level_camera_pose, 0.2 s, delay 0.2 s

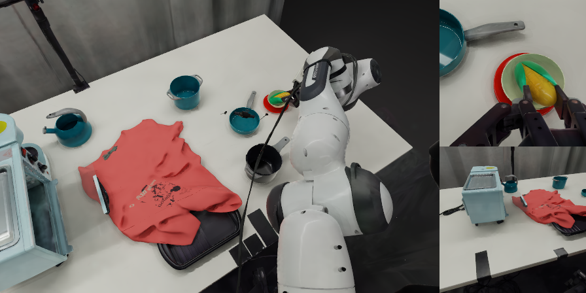R 256 808 704, -50 77 40, 54 -8 83, 30. Camera 871, 0 86 51, 100 0 0
R564702426450577540554492583030

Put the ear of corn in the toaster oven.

R564693425450577540554492584015
